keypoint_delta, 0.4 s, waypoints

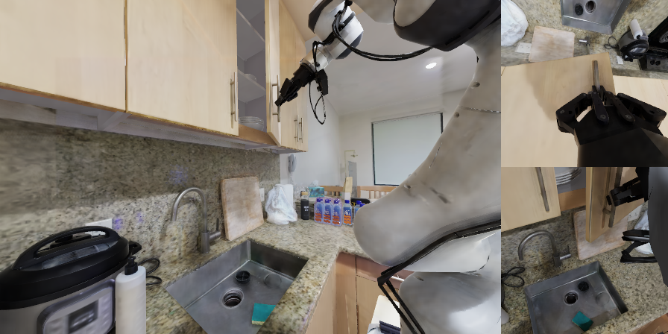R 126 -282 673, -67 65 36, -47 0 -88, 12. Camera 590, 0 -1 100, 100 2 0

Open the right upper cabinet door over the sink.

R592503501483492482497493503
